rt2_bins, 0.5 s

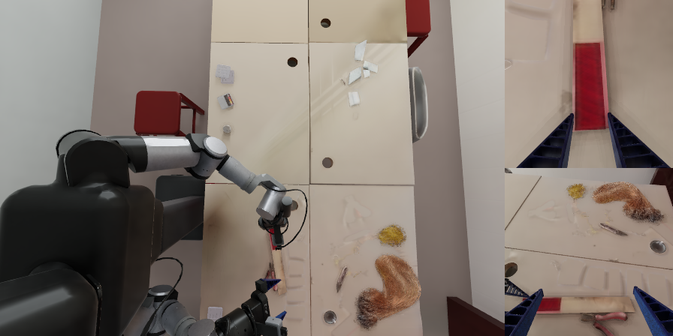R 442 -212 236, 80 14 -59, 18 -98 1, 103. L 434 -36 18, 10 -58 -81, -99 -16 -1, 41. Camera 339 168 914, 0 8 -100, 100 2 0

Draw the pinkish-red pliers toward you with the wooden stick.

0 128 128 128 128 128 128 0 76 118 127 129 129 113 206
